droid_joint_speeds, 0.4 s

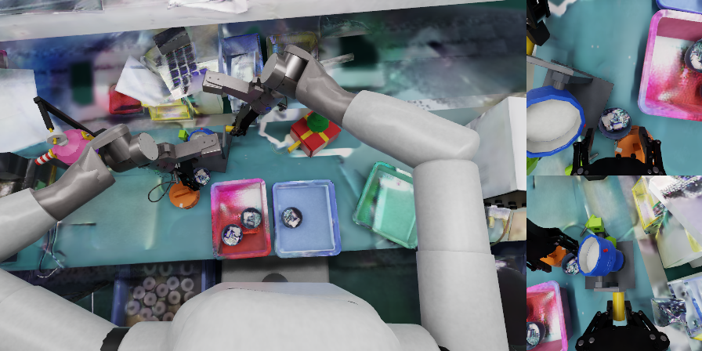R joints 88 5 -110 -55 70 35 44, 479 113 118, -8 52 -85, 97 -14 -18, 18. L joints -82 68 103 -113 -35 46 -43, 362 224 75, 7 -26 -96, -97 -26 0, 69. Camera 138 3 855, 27 4 -96, 1 -100 -4

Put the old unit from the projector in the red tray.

[0.00, 0.00, 0.00, 0.00, 0.00, 0.00, 0.00, 1.00, 0.00, 0.00, 0.00, 0.00, 0.00, -0.01, 0.00, 0.00]
